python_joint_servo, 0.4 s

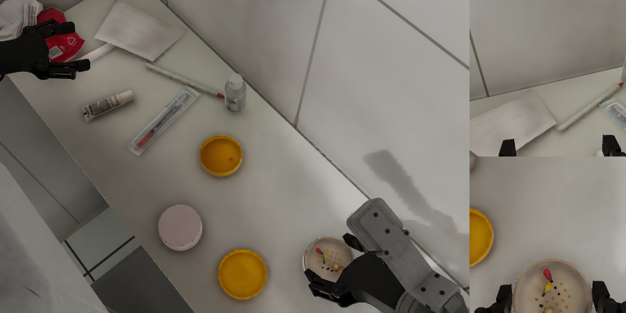R joints 20 63 -37 -100 21 11 65, 342 -160 57, -1 71 -71, 100 2 0, 68. L joints 73 17 -33 -128 -34 -11 -29, 253 333 104, 94 -24 -26, -25 -97 0, 72. Camera 144 -191 699, 27 33 -90, 77 -64 0
right.servo_j([0.354, 1.098, -0.647, -1.750, 0.372, 0.199, 1.131])
right.gripper.move(0.068)
left.servo_j([1.268, 0.289, -0.584, -2.242, -0.587, -0.189, -0.503])
left.gripper.move(0.072)

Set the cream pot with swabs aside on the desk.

right.servo_j([0.380, 1.078, -0.724, -1.720, 0.366, 0.173, 1.087])
right.gripper.move(0.057)
